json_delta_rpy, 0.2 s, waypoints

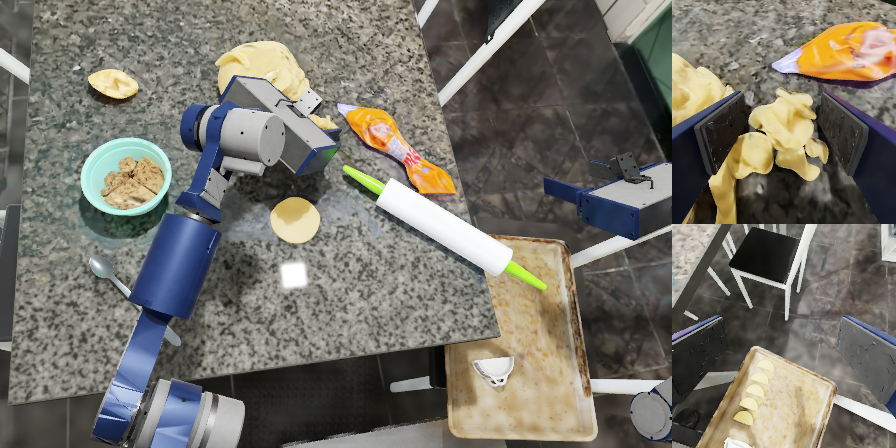R 561 -291 62, 63 16 -76, 25 -97 0, 84. L 714 94 22, 44 -55 -71, -79 -62 -1, 56. Camera 290 222 695, 34 -18 -92, -15 -98 13

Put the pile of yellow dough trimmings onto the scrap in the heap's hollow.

{"right": {"position": {"x": 1.1, "y": -0.9, "z": 1.7}, "rotation": {"roll": -0.1, "pitch": -0.2, "yaw": -0.2}, "grip": 0.97}, "left": {"position": {"x": -0.1, "y": 0.1, "z": -1.9}, "rotation": {"roll": -0.1, "pitch": 0.1, "yaw": 0.0}}}
